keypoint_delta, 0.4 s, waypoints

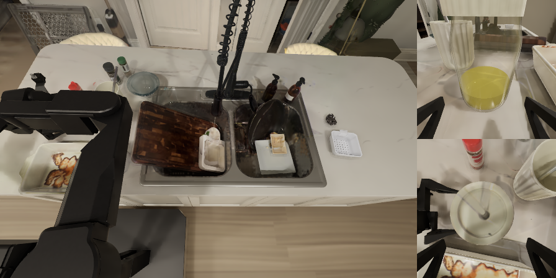R -544 596 406, -10 90 42, 97 -1 23, 99. L -627 729 429, 97 13 19, 19 0 -98, 99. Base. Camera 792, 4 90 44, 100 -4 0

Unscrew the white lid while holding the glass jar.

R496501497495501497503502500 L496500499501500497498501506 B500500500
